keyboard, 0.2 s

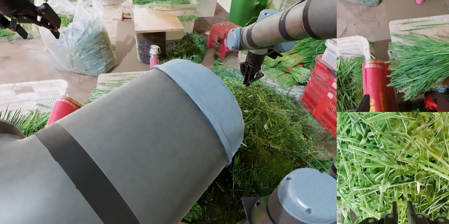R 382 563 787, 0 100 0, 43 0 -90, 16. L -359 240 558, -1 88 47, 100 0 2, 88. Camera 658, 0 69 72, 100 0 0

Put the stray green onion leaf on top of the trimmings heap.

R> a49 f4 w47 e3
